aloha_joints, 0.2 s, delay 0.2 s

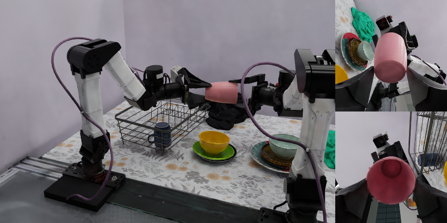R joints 14 93 44 45 -55 92, 331 -56 236, 35 93 -5, -10 -2 -100, 77. L joints -25 89 32 62 33 -76, 310 28 234, 53 -84 9, -30 -9 95, 61. Camera -684 -224 579, 86 35 -38, 37 -93 0
[-0.437, 1.546, 0.566, 1.084, 0.577, -1.321, 0.67, 0.245, 1.628, 0.768, 0.779, -0.956, 1.597, 0.86]

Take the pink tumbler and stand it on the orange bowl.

[-0.437, 1.546, 0.566, 1.084, 0.577, -1.321, 0.28, 0.245, 1.628, 0.768, 0.779, -0.956, 1.597, 0.40]
